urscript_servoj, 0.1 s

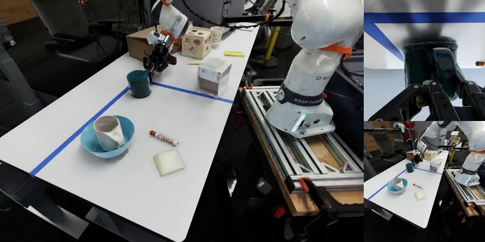R joints -59 58 10 -81 46 99 -140, 525 -330 67, 39 80 -47, -90 44 1, 25. Camera 404 509 535, -3 -73 -68, -100 4 1
servoj([-1.0287, 1.0178, 0.1695, -1.4142, 0.8004, 1.7300, -2.4488])
rq_move(183)

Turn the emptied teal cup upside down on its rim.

servoj([-1.0104, 1.0443, 0.1577, -1.3621, 0.7847, 1.7528, -2.4257])
rq_move(255)
